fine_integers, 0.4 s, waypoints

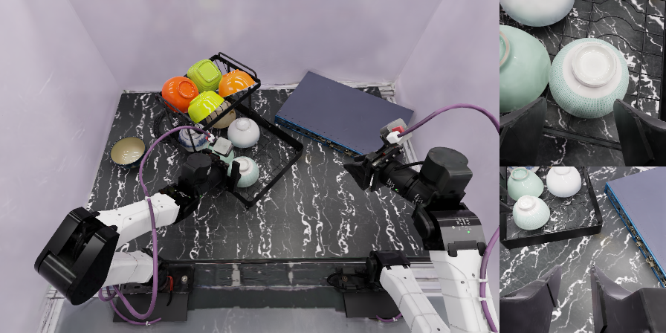R 219 -209 287, 78 56 -27, 58 -82 0, 30. L 307 105 100, 76 -48 -45, -50 -86 6, 67. Camera -126 25 850, 51 2 -86, 0 -100 -2
21893,-20914,28711,-21444,-6825,-16196,2990,30723,10460,9995,23543,-5883,14244,6739

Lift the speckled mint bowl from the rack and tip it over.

21901,-20912,28735,-21435,-6829,-16208,2962,31431,8450,11044,22331,-7267,15097,6838
